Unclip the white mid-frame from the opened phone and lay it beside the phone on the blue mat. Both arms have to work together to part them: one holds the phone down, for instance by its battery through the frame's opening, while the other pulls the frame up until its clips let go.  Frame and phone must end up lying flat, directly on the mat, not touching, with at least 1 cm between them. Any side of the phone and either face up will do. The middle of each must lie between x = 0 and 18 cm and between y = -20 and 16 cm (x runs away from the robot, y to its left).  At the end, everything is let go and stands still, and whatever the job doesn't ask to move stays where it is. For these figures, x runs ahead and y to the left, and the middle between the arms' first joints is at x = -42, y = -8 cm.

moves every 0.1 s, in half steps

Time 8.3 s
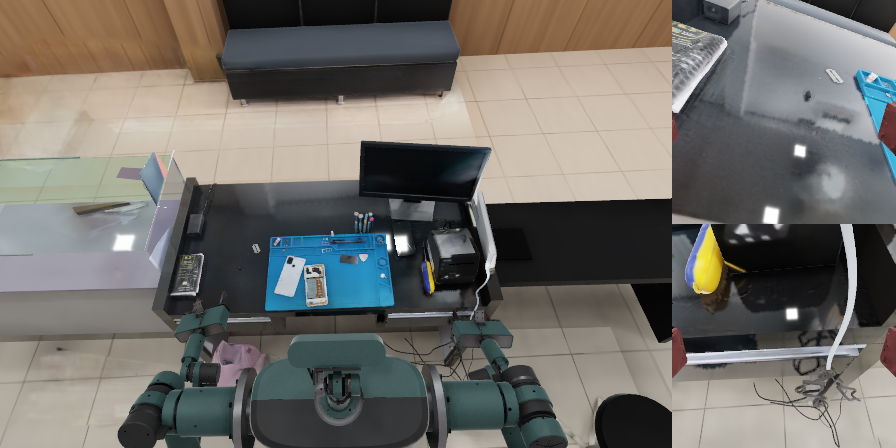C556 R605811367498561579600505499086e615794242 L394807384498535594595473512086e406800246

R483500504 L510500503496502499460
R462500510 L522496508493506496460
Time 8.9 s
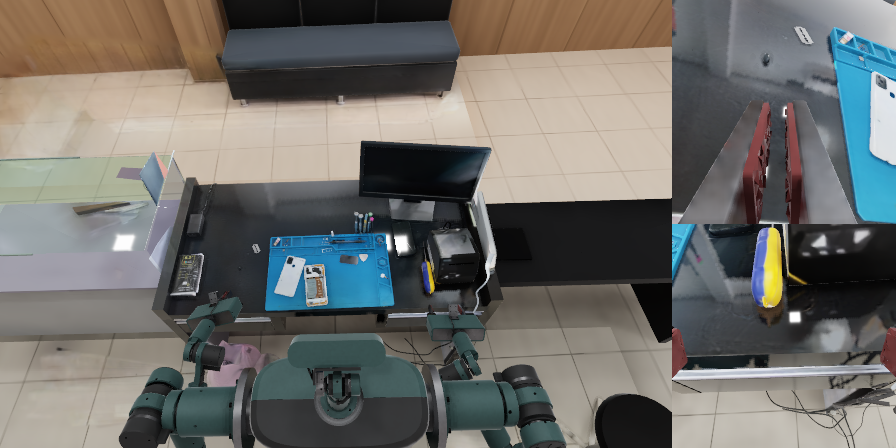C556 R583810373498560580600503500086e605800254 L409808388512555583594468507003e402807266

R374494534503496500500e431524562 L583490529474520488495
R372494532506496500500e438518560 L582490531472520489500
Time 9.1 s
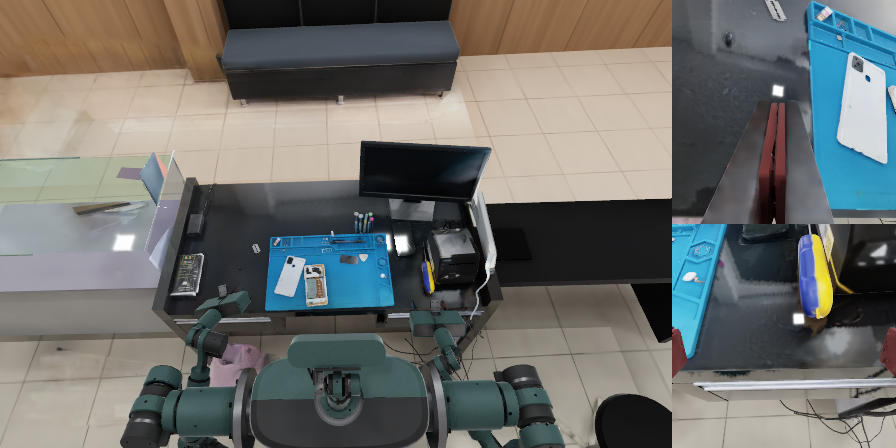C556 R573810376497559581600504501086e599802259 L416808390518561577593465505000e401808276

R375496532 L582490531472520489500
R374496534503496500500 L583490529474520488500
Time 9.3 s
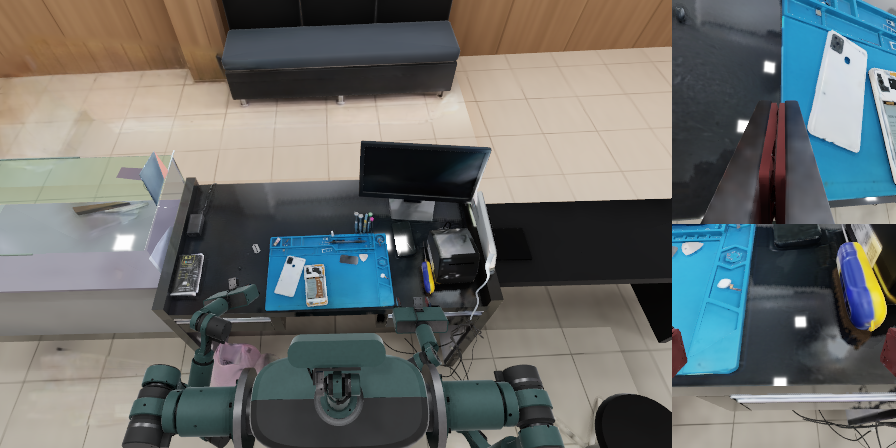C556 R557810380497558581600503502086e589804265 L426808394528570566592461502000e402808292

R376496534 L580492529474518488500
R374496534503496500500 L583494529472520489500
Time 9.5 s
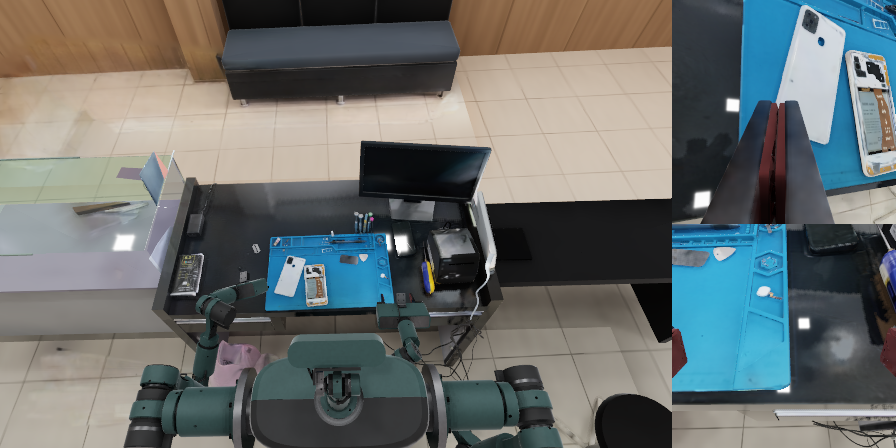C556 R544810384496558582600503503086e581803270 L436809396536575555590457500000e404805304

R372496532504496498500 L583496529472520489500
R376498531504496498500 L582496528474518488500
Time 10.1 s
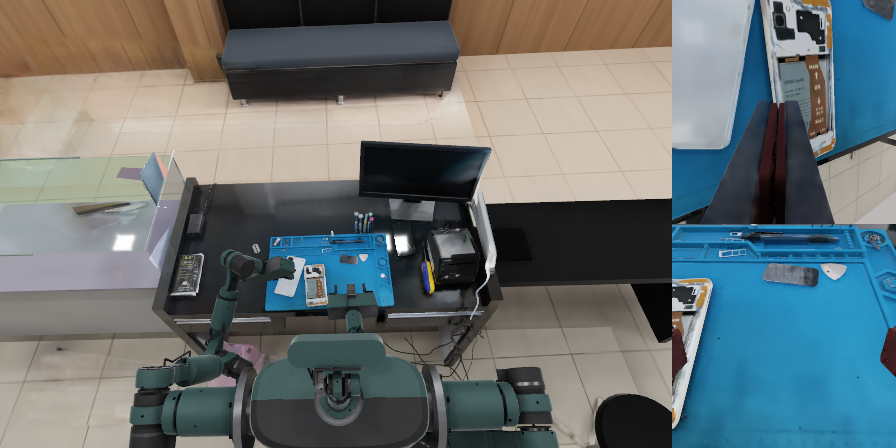C556 R506813394495555583600501506086e560797287 L461812404553583518584446498000e413792330

R376512531504494498500 L579516525471518488500
R380518529504496498500 L574520524472520489500
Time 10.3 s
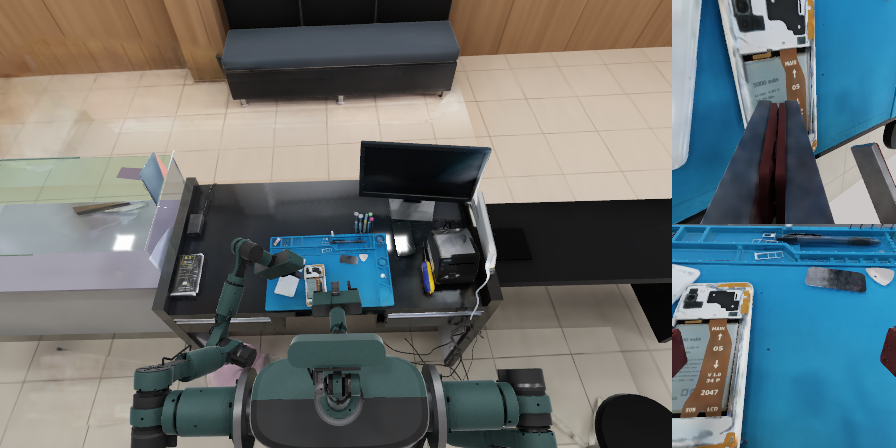C556 R494815398494554584600500507086e554793293 L469816406557582504582443499000e416787336

R403526524 L557524520485512493500
R425530520 L539528515
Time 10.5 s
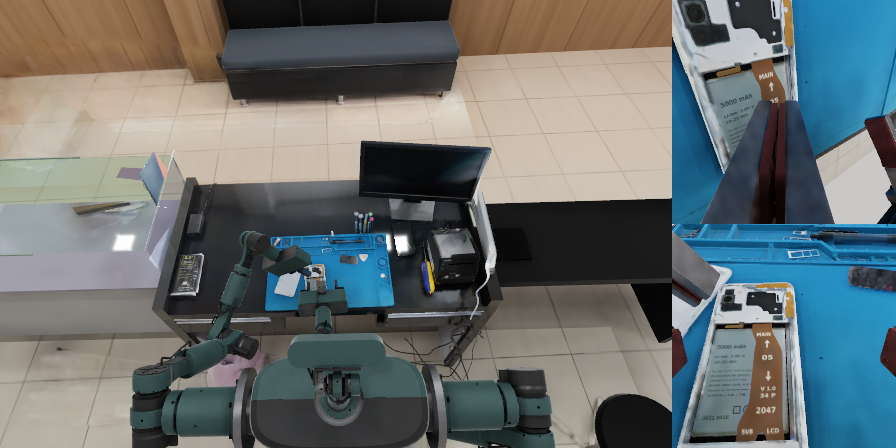C556 R484819400494554584600500507086e549788298 L474818408560580500580440499000e418783340

R457526510 L520526507
R479520503 L509516502
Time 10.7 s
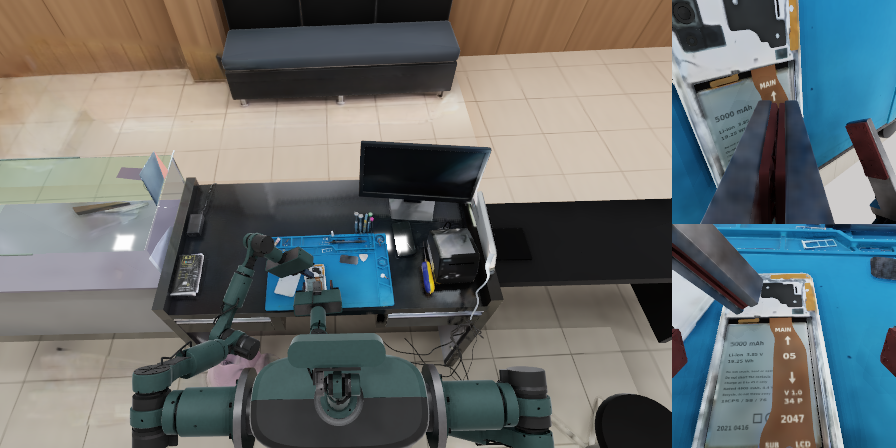C556 R481822401494554584600500508086e547786300 L476821409560580499580440499000e418783340

R492508501 L504506501
R494498500
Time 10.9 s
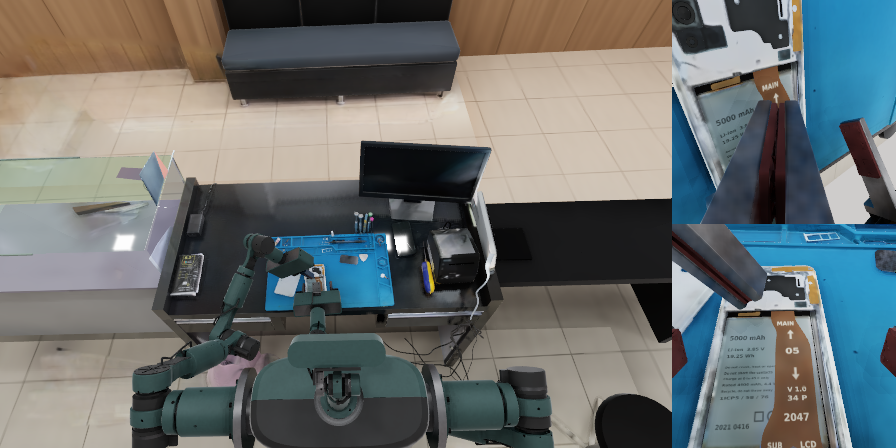C556 R481823401494554584600500507086e547786301 L476822409560580500580440499000e418783340

R496496499 L503496503
R496496499 L503496503
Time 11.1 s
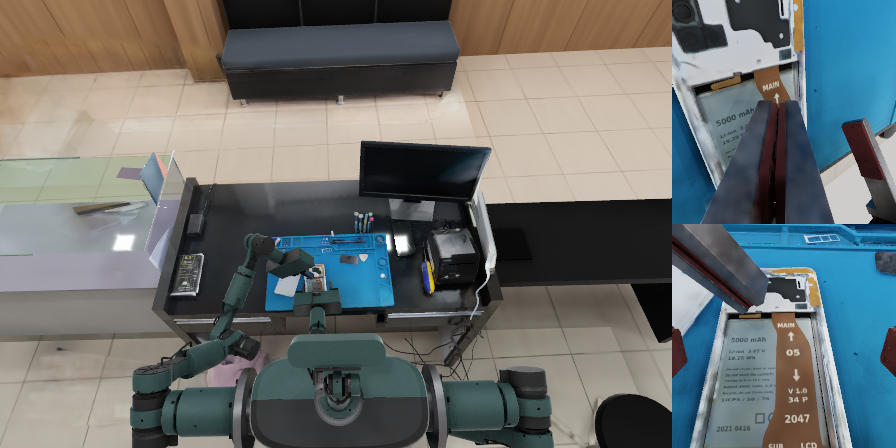C556 R481823401494554584600500507086e546786301 L476822409560580499580440499000e418783340

R496496499 L502496501
R496496499
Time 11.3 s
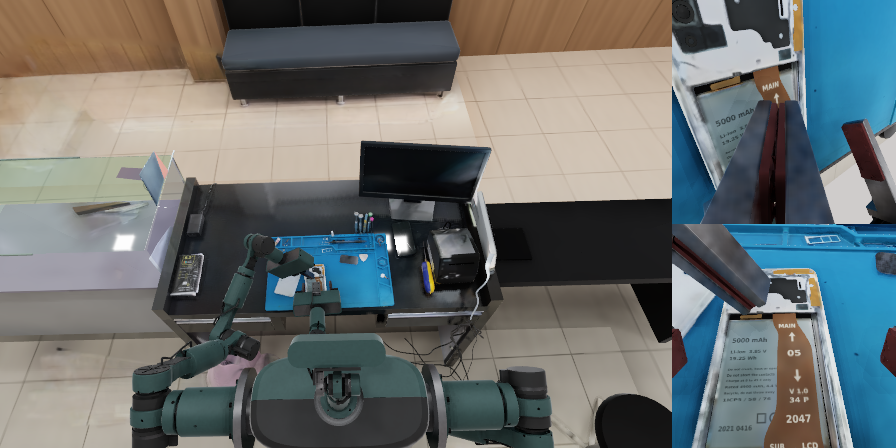C556 R481823401494554584600500508086e546786301 L476822409560580499580440499000e418783340

hold
hold
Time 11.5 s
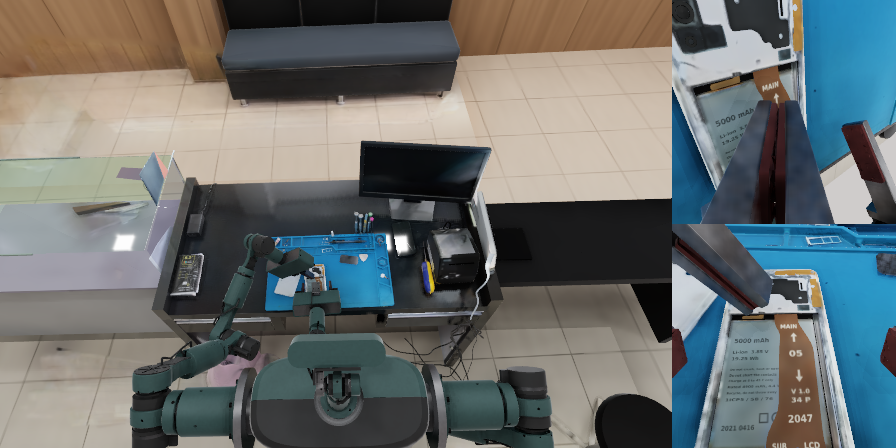C556 R480822401493554584600500508086e546786301 L476822409560580499580440499000e419783340

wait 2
R495500496501498498500 L512502495
R492498491 L523506491
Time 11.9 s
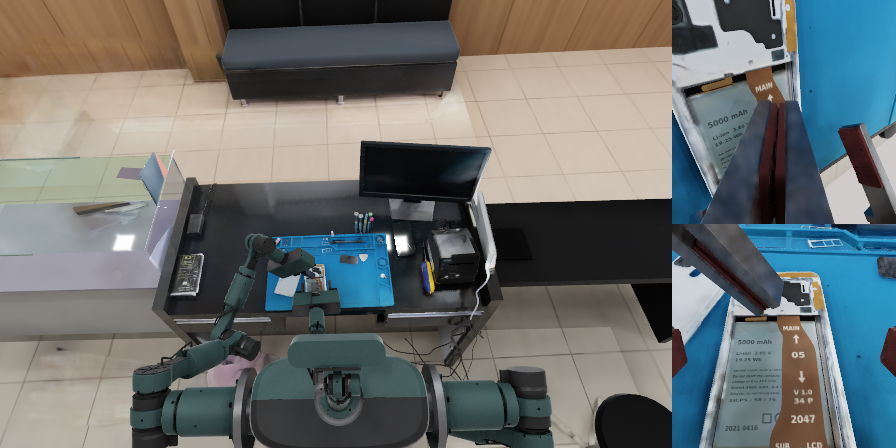C556 R480822401493553585600499509086e546786301 L478822408560580500580440498000e419783339

R494508492501498498500 L519520493
R495518496 L508532497
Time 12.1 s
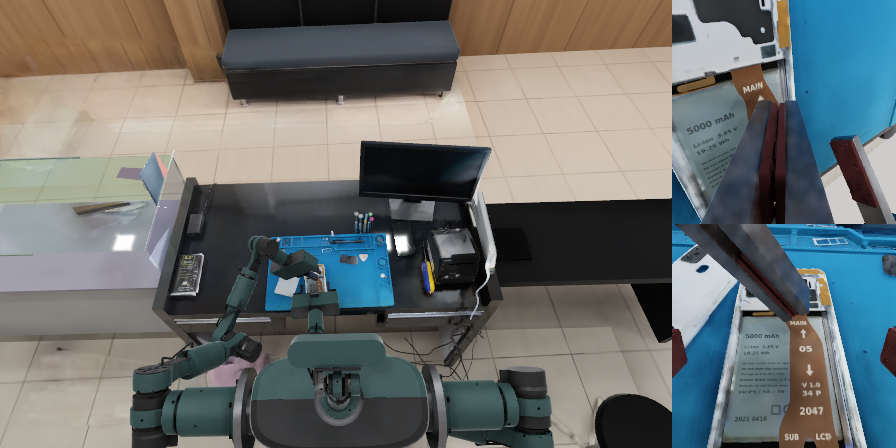C556 R479823400493553585600499509086e546786300 L479824408560580500580440498000e420784339

R498520499501498498500 L501528498
R500516500 L500520500
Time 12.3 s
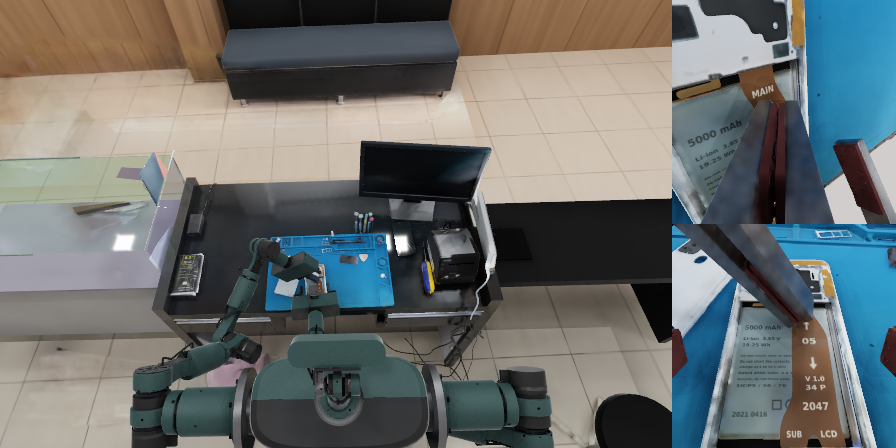C556 R479825400492552585599498510086e546786300 L480827408560580500580440498000e420784338

R500512500 L497516500
R500508500 L496516499
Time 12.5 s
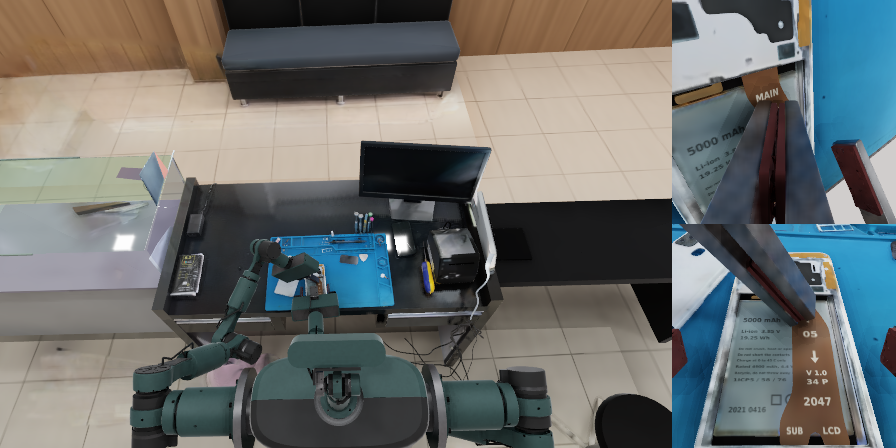C556 R479826399492553585599498510086e546786300 L480828407560580500580440498000e420785338

R500504500 L497508500
hold
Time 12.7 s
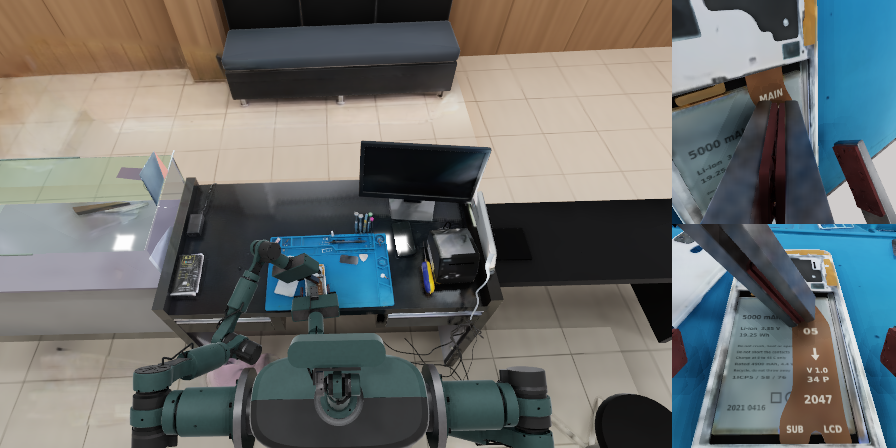C556 R479827399492553585599498510086e546786300 L480829407560580499580440498000e420785338

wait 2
R502508501
R502514501
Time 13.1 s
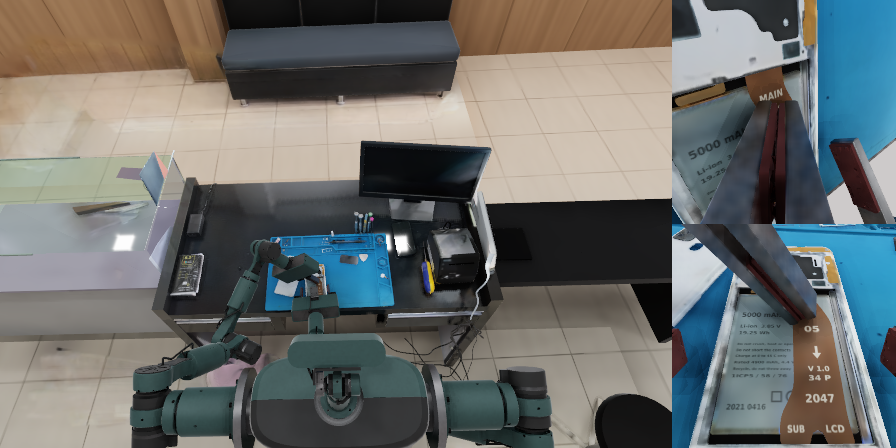C556 R479828399492553585599499510086e547786301 L480829407560580499580440498000e420785338

R503514500
R500510500
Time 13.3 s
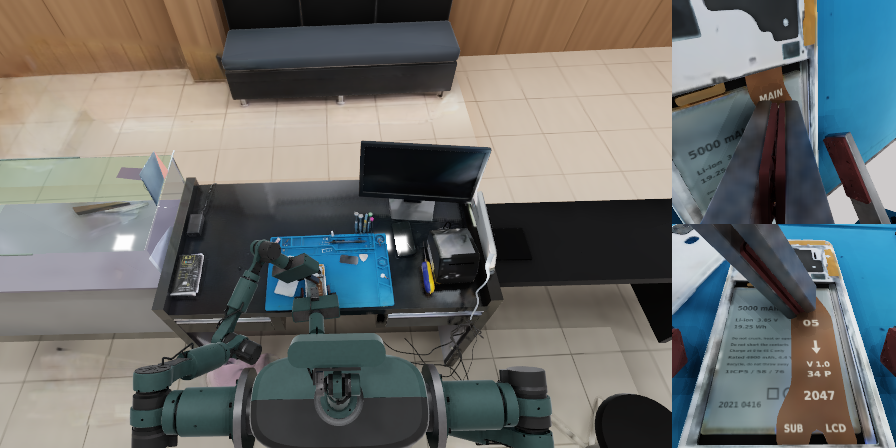C556 R479829399492553585599498510086e547786301 L480829407560580499580440498000e420785338

R500504500500500500460
R500502500500500500460
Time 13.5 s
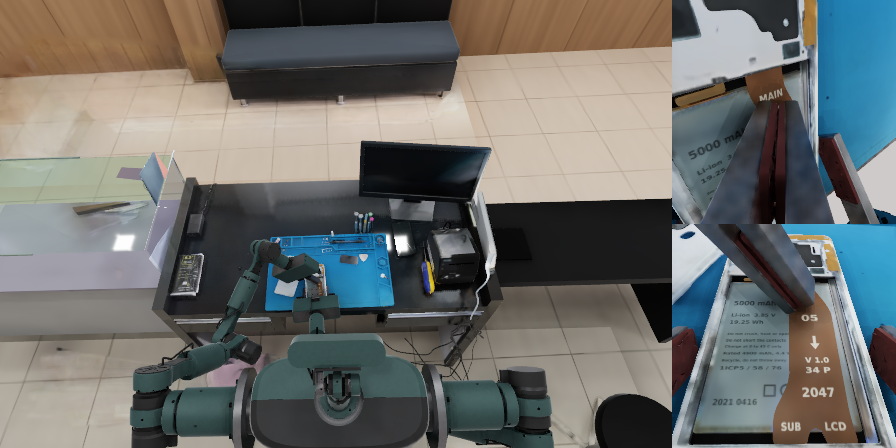C556 R479830399493553585600498510074e547786301 L480829407560580499580440498000e420785338

R500500500500500500460
R500498500500500500460
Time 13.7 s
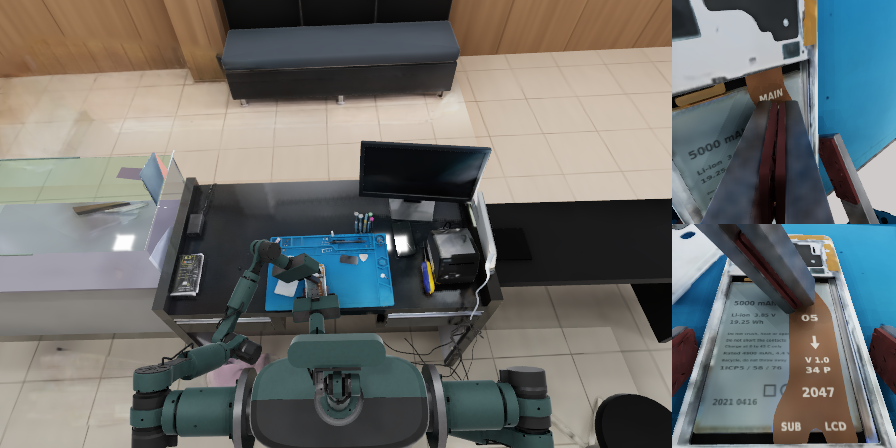C556 R479830400493553585600498510074e547786301 L480829407560580499580440498000e420785338

R500500500500500500460
R500496500
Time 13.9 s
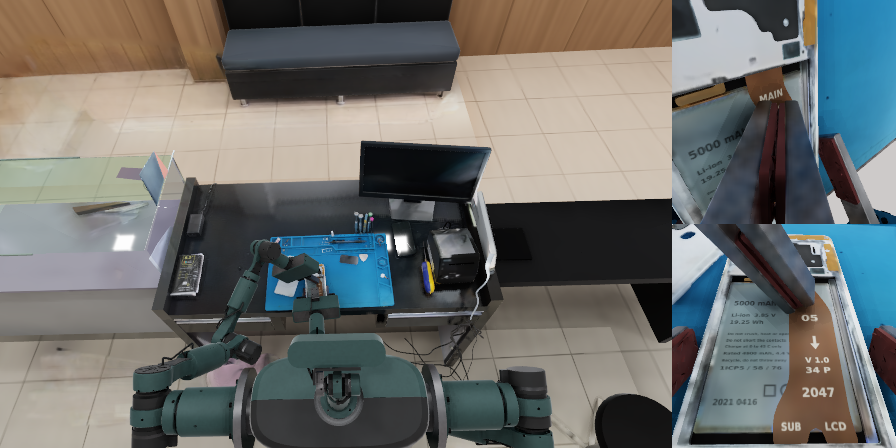C556 R479830400493553585600498510074e547786301 L480829407560580499580440498000e420785338

R500492500
R500488500
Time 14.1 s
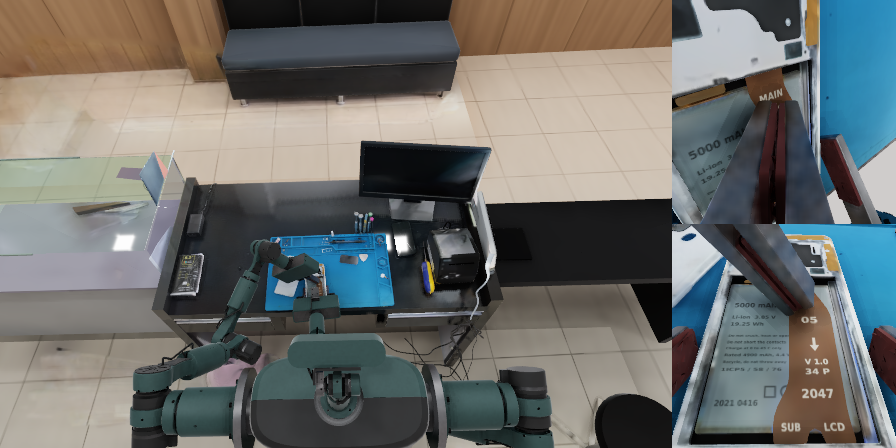C556 R479829400492553585599498510074e547786301 L480829407560580500580440498000e420785338

R500486500
R500484500
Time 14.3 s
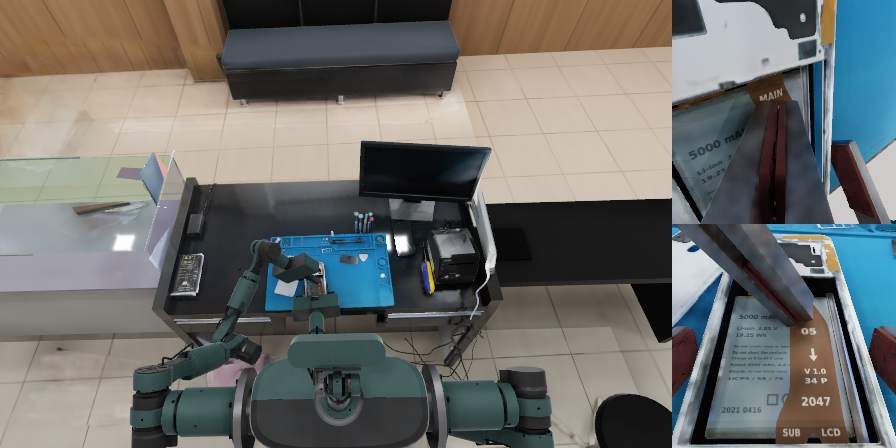C556 R479827400492552585599498510074e547786301 L480829407560580500580440498000e420785338

R500484500
R500492500
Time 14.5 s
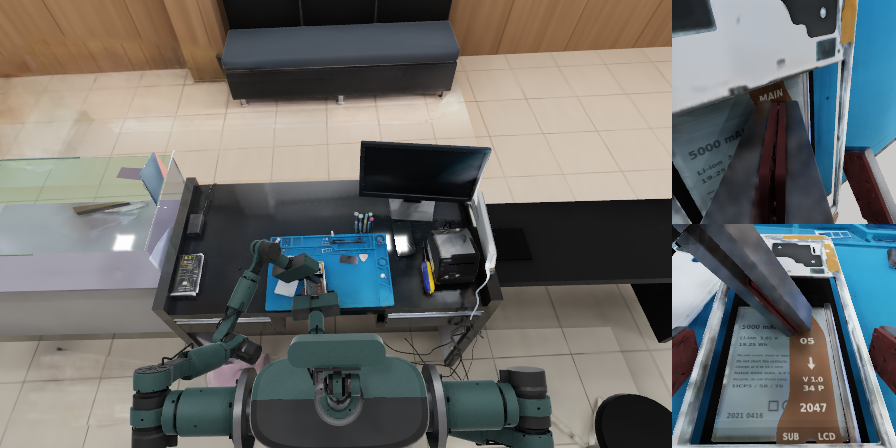C556 R479825400492552585599498510074e547786301 L480829407560580500580440498000e420785338

hold
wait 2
R500496500 L500486500
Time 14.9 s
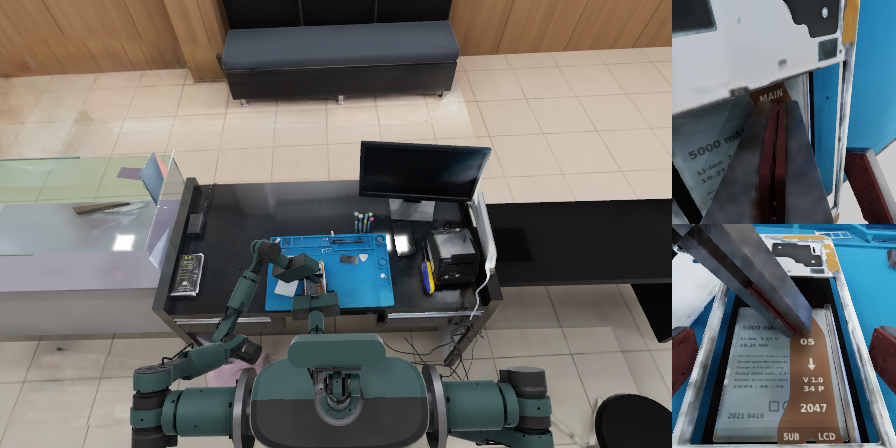C556 R479825400492552585599498510074e547786300 L480828407560580500580440498000e420785338

R500492500 L500472500
R511486499 L494440500
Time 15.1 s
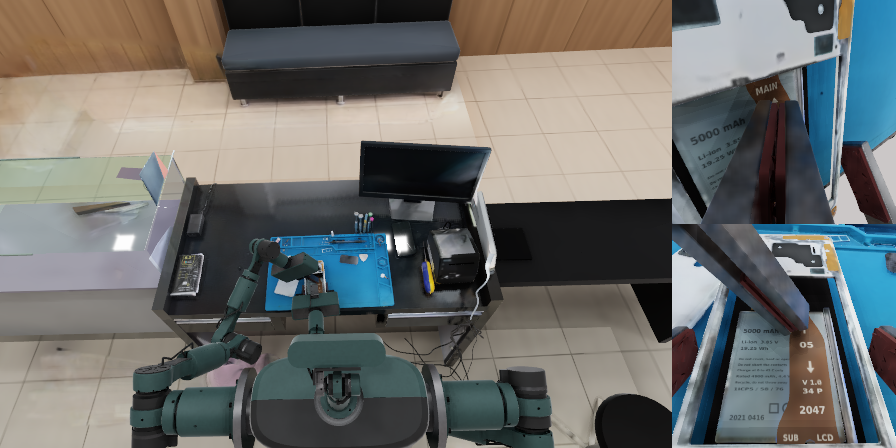C556 R479823400492552585599498510074e547786300 L479825407560580499580440498000e420784338

R525482498 L489414501
R563488494500504500490 L456422502
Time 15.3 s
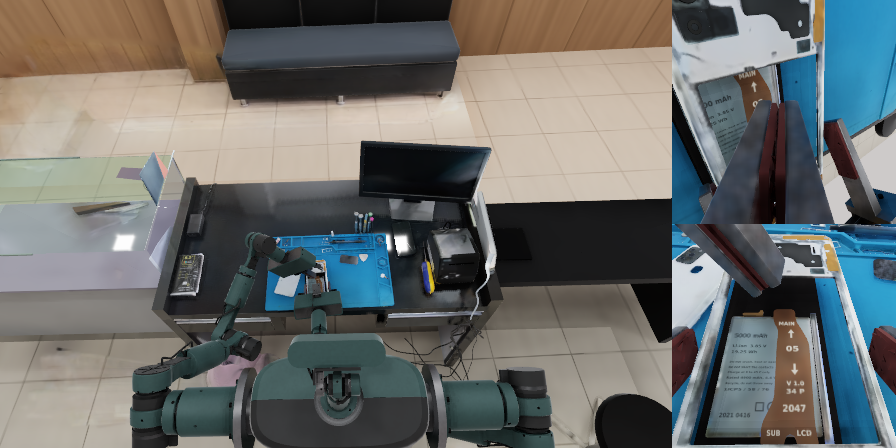C556 R483821399492552585599498510074e550789298 L477816407560580499580440498000e419783340

R594492491500506500490 L425444501
R611506490498506499490 L421472503
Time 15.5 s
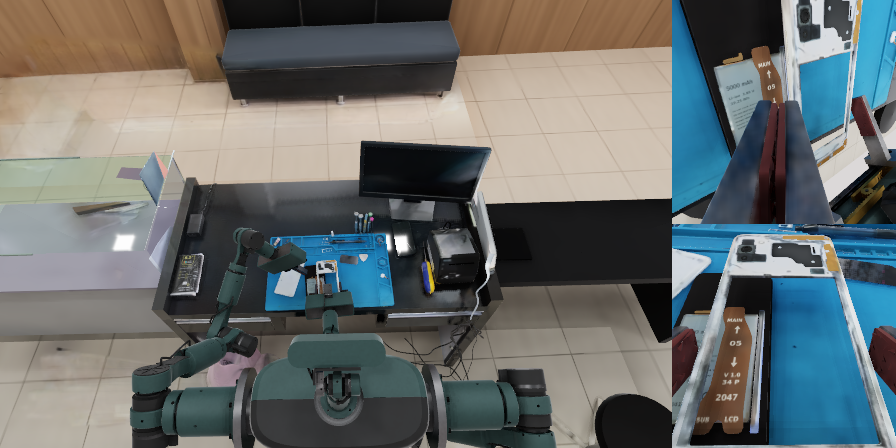C556 R494821398494552585600498508074e556794294 L469811407560580500580440498000e416782341

R613512491500506500490 L433494501
R593522493 L455502501
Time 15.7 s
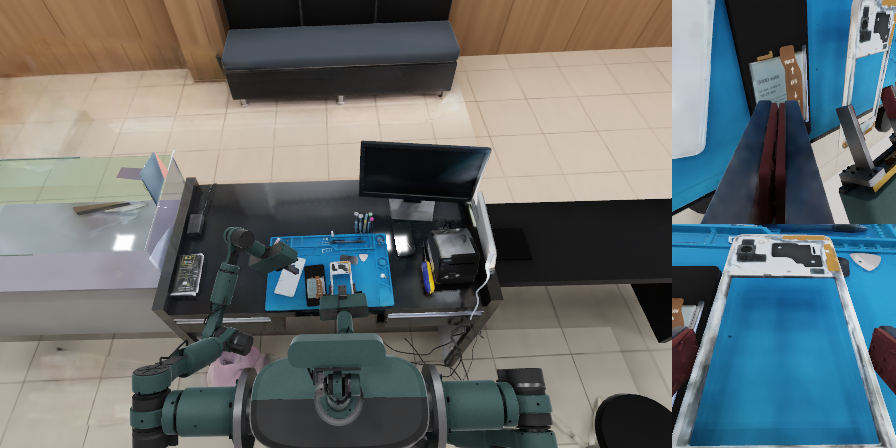C556 R505822398496552585600498506074e562798290 L462811408560580500580440498000e413782341

R572530493500504500490 L472502499
R541528495 L487500500
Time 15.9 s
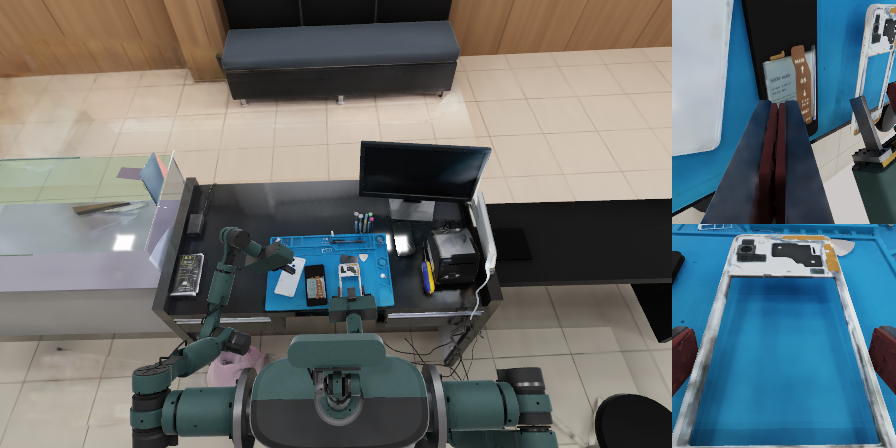C556 R511825397497552585600498505074e567800288 L460811408560580500580440498000e411783341

R517524499
R504518501
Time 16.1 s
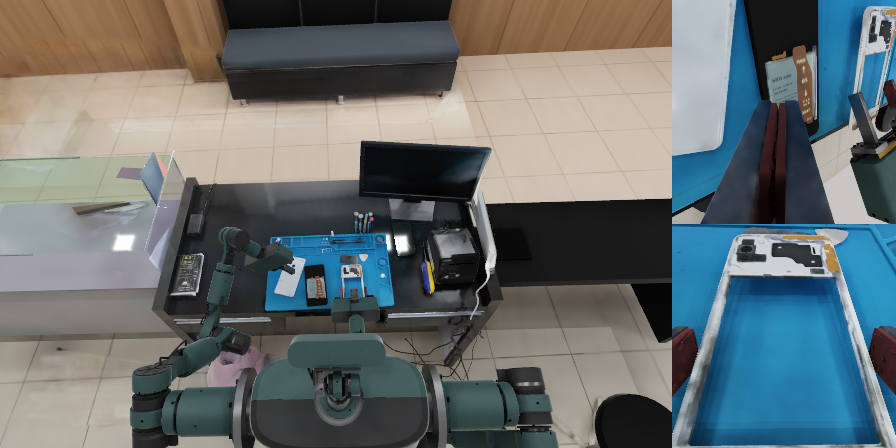C556 R513827397497552585600498504074e568801287 L460811408560580500580440498000e411783341

R502514501
R500506500
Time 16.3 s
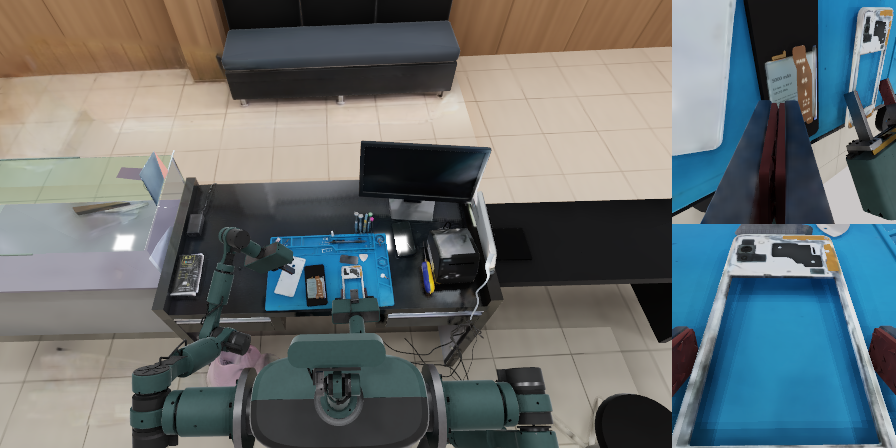C556 R513829397497552585600498504074e569801287 L460811408560580500580440498000e411783341

hold
hold
hold
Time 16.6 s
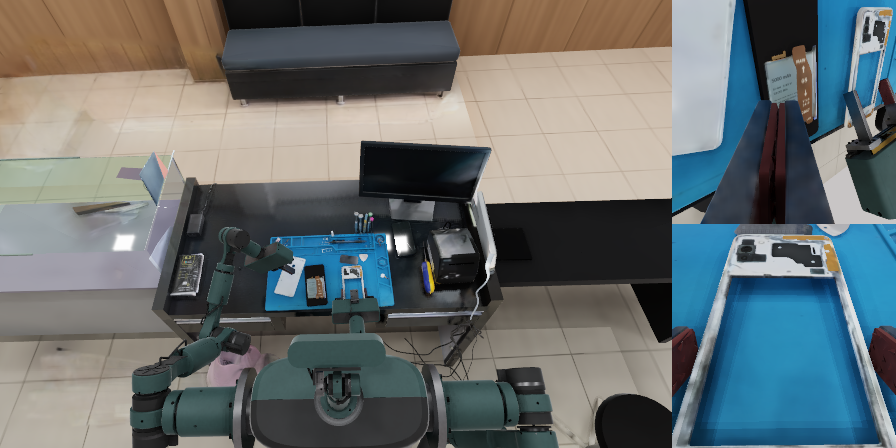C556 R513829397497552585600498504074e569801287 L460811408560580500580440498000e411783341

R500500500500500500514
R500500500500500500513
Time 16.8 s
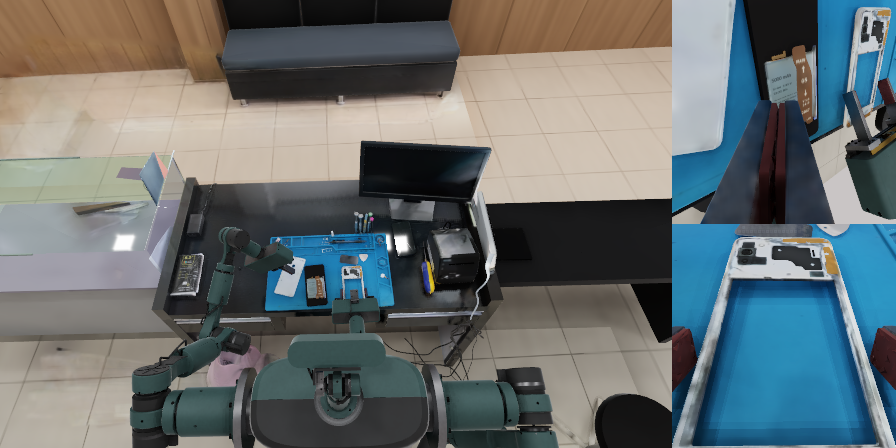C556 R513829397497552585600498504082e569801287 L460811408560580500580440498000e411783341

R502500501500500500509
hold
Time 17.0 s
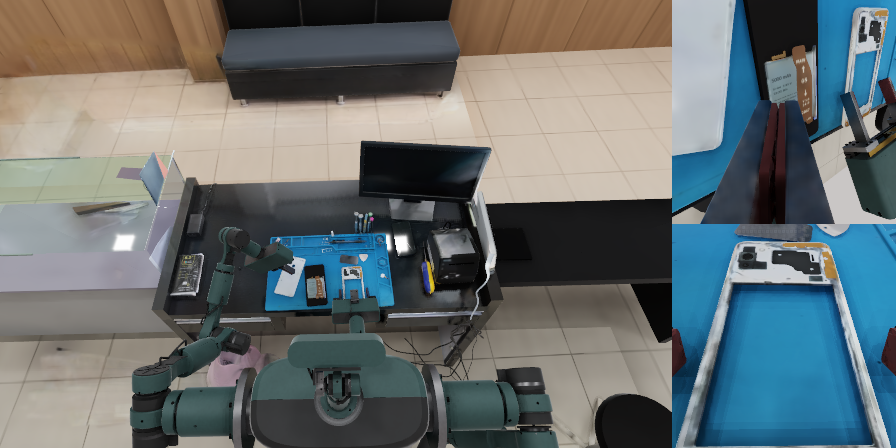C556 R513829397497552585600498504087e569801287 L460811408560580500580440498000e411783341

hold
hold
R501486498
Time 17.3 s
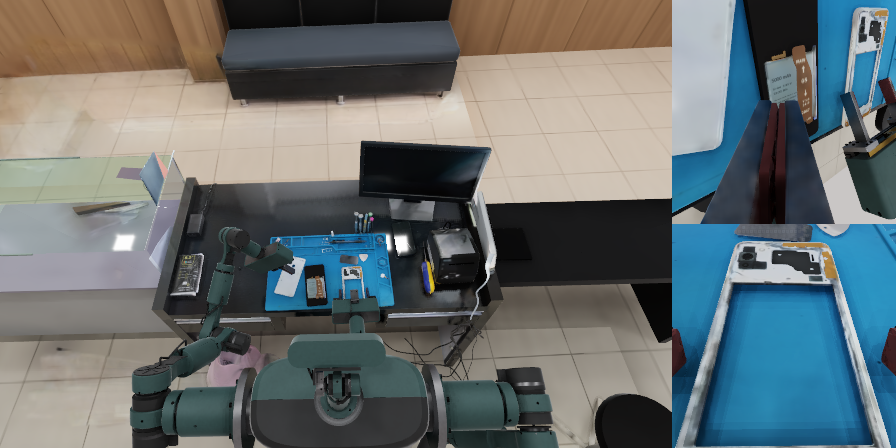C556 R513828397497552585600498504087e569801287 L460811408560580500580440498000e411783341

R500470497
R501454490
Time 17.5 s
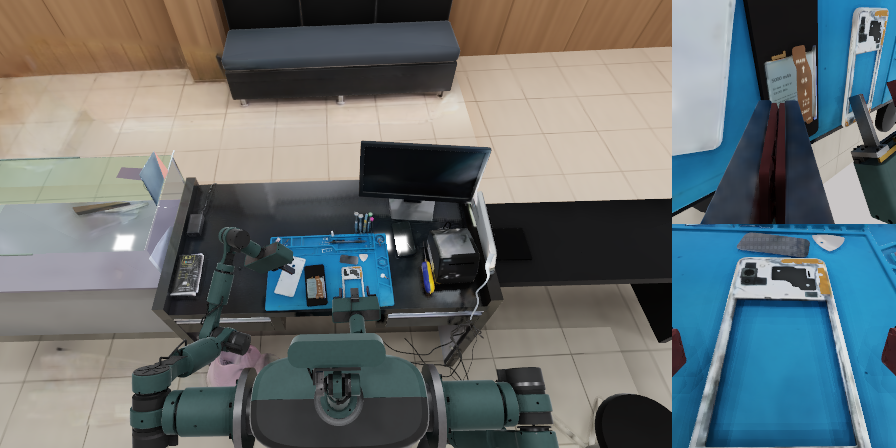C556 R513824397498552586600497504087e568800287 L460811408560580500580440498000e411783341

R500442484
R500452482
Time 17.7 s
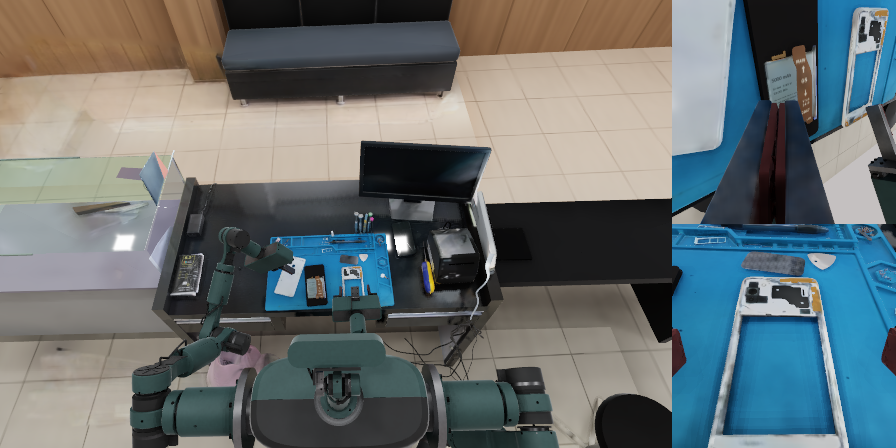C556 R513818395498552586600498504087e567800285 L460811408560580500580440498000e411783341

R500464482
R500482487
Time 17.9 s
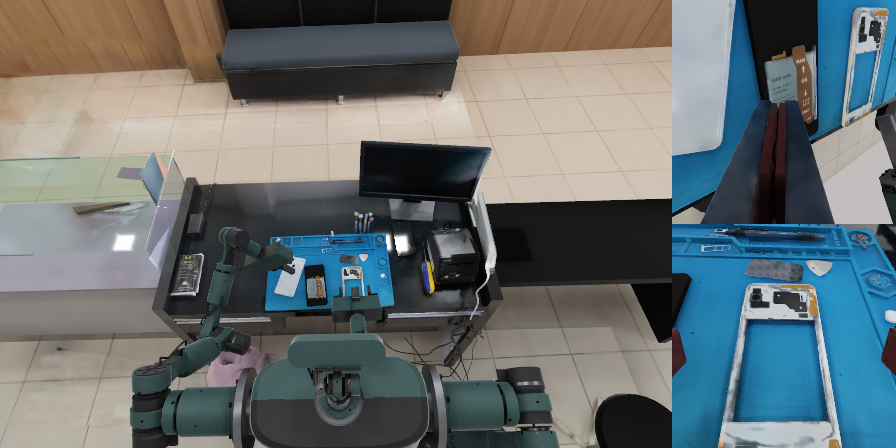C556 R513815393497552586600498504087e566800284 L460811408560580500580440498000e411783341

R498494496
R500500500
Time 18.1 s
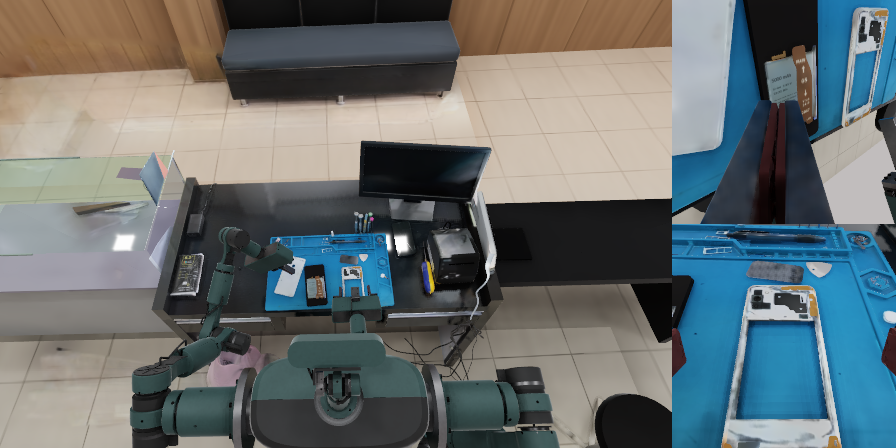C556 R513815393497552586600498504087e566800284 L460811408560580500580440498000e411783341

hold
hold
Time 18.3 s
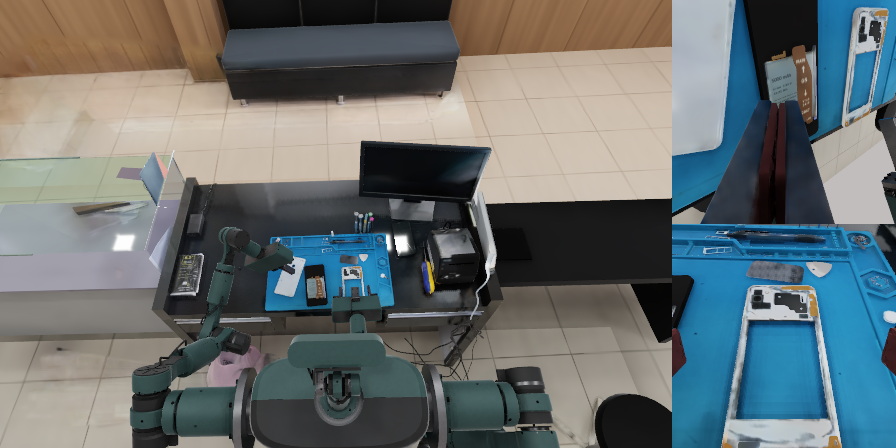C556 R513815393497552586600498504087e566800284 L460811408560580500580440498000e411783341

hold
hold
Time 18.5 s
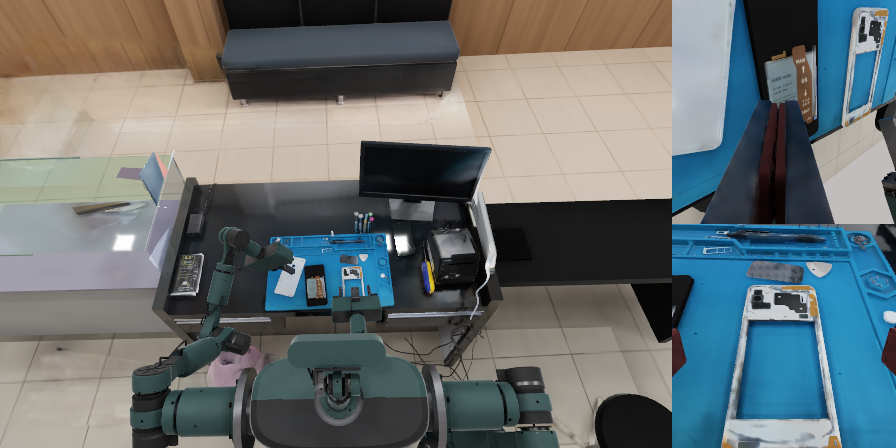C556 R513815393497552586600498504087e566800284 L460811408560580500580440498000e411783341

hold
hold
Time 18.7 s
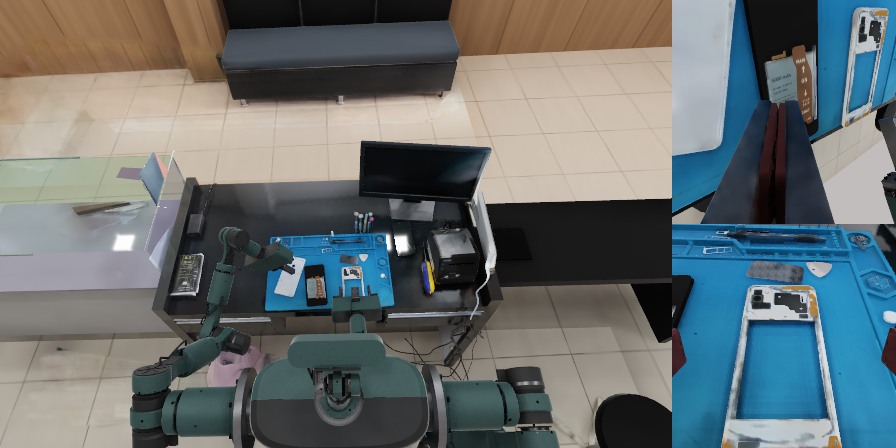C556 R513815393497552585600498504087e566800284 L460811408560580500580440498000e411783341

hold
hold
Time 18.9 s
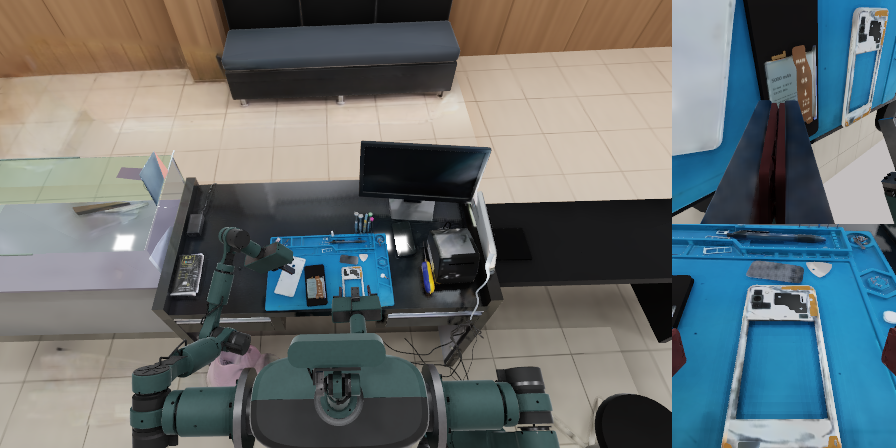C556 R513815393497552585600498504087e566800284 L460811408560580500580440498000e411783341

hold
hold
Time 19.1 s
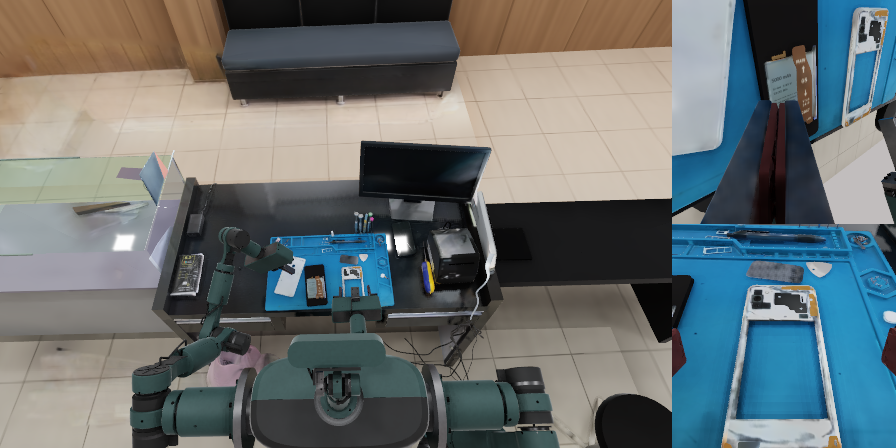C556 R513815393497552585600498504087e566800284 L460811408560580500580440498000e411783341

done
